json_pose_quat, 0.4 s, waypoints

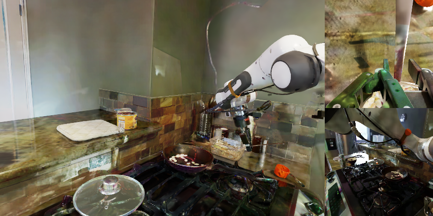R 440 -503 66, -37 -4 -93, -13 99 1, 35. Camera 211 488 413, 62 -77 -18, -77 -63 6
{"arm": {"position": [0.440, -0.503, 0.066], "rotation": [0.191, 0.065, -0.979, 0.007], "gripper": 0.035}}

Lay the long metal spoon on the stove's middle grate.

{"arm": {"position": [0.439, -0.504, 0.067], "rotation": [0.193, 0.066, -0.979, 0.012], "gripper": 0.000}}
